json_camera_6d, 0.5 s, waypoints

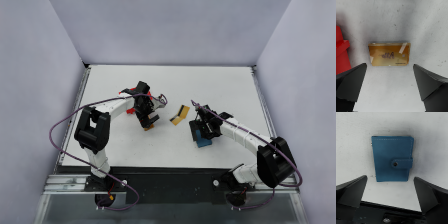R 188 127 966, -8 21 97, 97 -21 12, 95. L -124 39 1025, 33 37 87, 41 77 -49, 94. Camera 946, 0 -51 -86
{"right": {"position": [0.188, 0.127, 0.966], "rotation": [-0.231, -0.955, 0.184, 0.970, -0.211, 0.125], "gripper": 0.095}, "left": {"position": [-0.124, 0.039, 1.025], "rotation": [0.851, -0.516, -0.097, 0.411, 0.770, -0.487], "gripper": 0.094}}

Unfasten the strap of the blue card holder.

{"right": {"position": [0.188, 0.129, 0.967], "rotation": [-0.239, -0.952, 0.193, 0.968, -0.218, 0.125], "gripper": 0.095}, "left": {"position": [-0.117, 0.018, 0.999], "rotation": [0.835, -0.534, -0.131, 0.419, 0.773, -0.477], "gripper": 0.095}}
